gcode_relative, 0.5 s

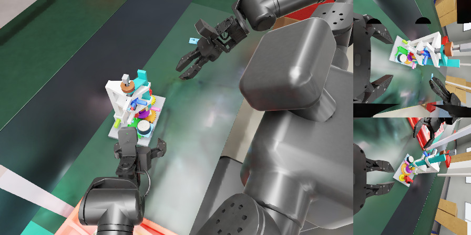R 392 -261 160, 52 49 -70, 70 -72 1, 37. L 384 43 118, 37 -65 -67, -87 -50 0, 108. Camera 101 321 886, 25 -46 -85, -88 -47 0

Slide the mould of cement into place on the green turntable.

T1 G91 G1 X-8.3 Y52.5 Z-26.9 A0.2 B-0.7 C-8.6 S17.4
T2 G91 G1 X-32.7 Y34.4 Z26.9 A1.1 B0.7 C1.7 S107.8
